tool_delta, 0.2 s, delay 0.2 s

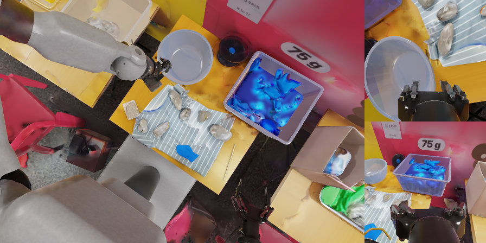R 238 741 -167, 26 58 77, 95 -1 -32, 88. L -73 890 269, 29 94 20, -77 35 -54, 51. Camera 972, 0 100 6, 100 0 0

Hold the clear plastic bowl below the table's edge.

L499502506499499500449
